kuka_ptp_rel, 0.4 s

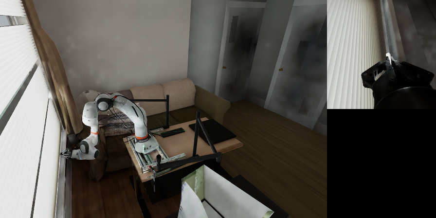R joints -13 42 9 -122 -149 110 75, 166 674 321, 57 81 -16, -7 -15 -99, 10. Camera -1260 355 1362, 81 -37 -46, -42 -91 0

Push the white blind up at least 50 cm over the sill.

PTP_REL {A1 0.38, A2 -0.37, A3 -0.22, A4 -0.05, A5 0.52, A6 0.33, A7 0.01}
GRIP(4.0)
